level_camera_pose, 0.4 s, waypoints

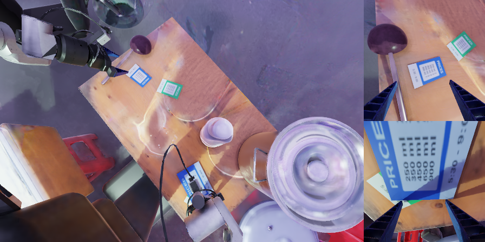R 111 746 -265, 7 99 -14, 87 0 49, 81. L -258 652 338, 60 77 21, 52 -17 -84, 97. Camera 761, 1 99 13, 100 -1 0
R528686184507599486587500549081 L436663335560577521552483416097

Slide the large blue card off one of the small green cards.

R526687189508599487585500552080 L436663335560577521552483416098
